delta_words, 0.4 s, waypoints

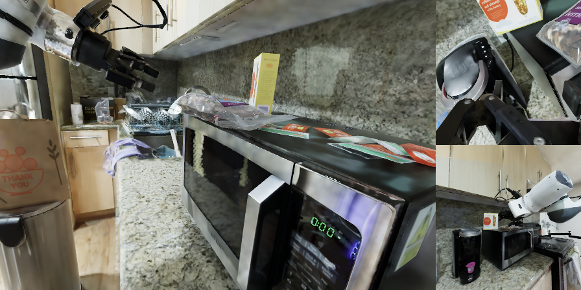R -161 3 562, 86 38 33, 13 46 -88, 70. Camera 366, 2 28 96, 100 -7 0

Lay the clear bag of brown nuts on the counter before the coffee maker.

R right 25 up 13 near 73 tipaway 11 cw 2 tipleft 3 open 9
